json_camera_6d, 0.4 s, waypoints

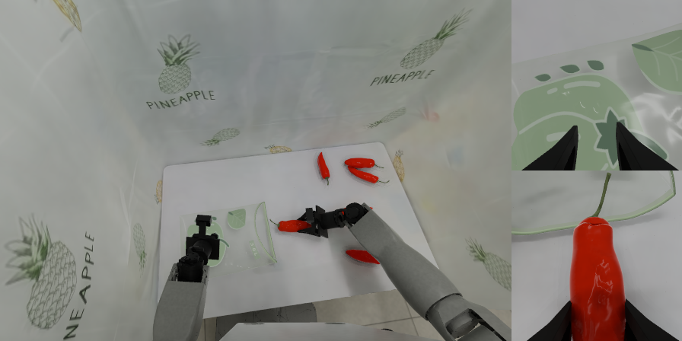R 163 204 930, -78 29 56, 2 -88 48, 38. L -158 223 856, 4 -16 99, 100 7 -3, 31. Base. Camera 964, 0 -47 -88
{"right": {"position": [0.163, 0.204, 0.930], "rotation": [-0.626, -0.381, -0.680, 0.016, -0.879, 0.477], "gripper": 0.038}, "left": {"position": [-0.158, 0.223, 0.856], "rotation": [0.066, -0.984, -0.167, 0.997, 0.073, -0.032], "gripper": 0.031}, "base": [0.000, 0.000, 0.000]}

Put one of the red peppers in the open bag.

{"right": {"position": [0.157, 0.210, 0.934], "rotation": [-0.656, -0.369, -0.659, 0.015, -0.879, 0.477], "gripper": 0.000}, "left": {"position": [-0.157, 0.224, 0.861], "rotation": [0.065, -0.981, -0.184, 0.997, 0.072, -0.033], "gripper": 0.031}, "base": [0.000, 0.000, 0.000]}
